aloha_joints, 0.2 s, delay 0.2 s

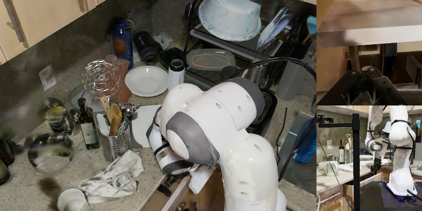R joints 53 16 -17 -154 106 167 -120, 324 172 111, 11 25 -96, -79 61 6, 44. Camera -274 239 1206, 68 -1 -73, -2 -100 0
[0.919, 0.280, -0.289, -2.685, 1.842, 2.922, -2.093, 0.50]

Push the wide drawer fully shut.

[0.851, -0.065, -0.332, -2.911, 1.305, 2.898, -1.693, 0.50]
